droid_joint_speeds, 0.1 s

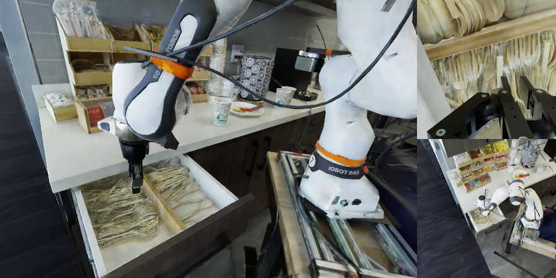R joints 21 28 -10 -128 17 159 -36, 540 91 -46, 3 3 -100, -54 84 1, 19. Camera 301 515 361, 9 -89 -46, -98 -15 9

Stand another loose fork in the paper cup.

[-0.01, 0.05, 0.01, 0.00, 0.02, 0.07, -0.05, 0.79]
